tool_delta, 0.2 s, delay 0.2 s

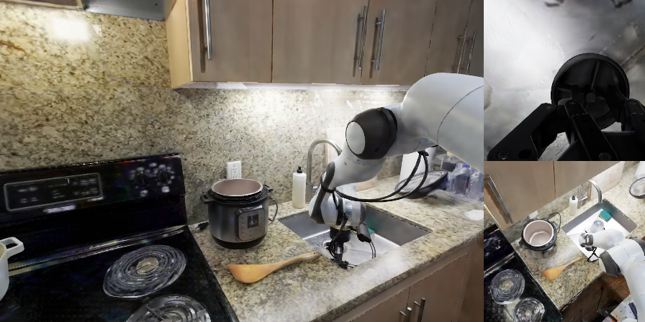R 373 640 821, 0 100 -1, -38 -1 -92, 34. Camera 675, 0 24 97, 100 2 0

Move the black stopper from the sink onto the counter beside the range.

R498496505501500500499
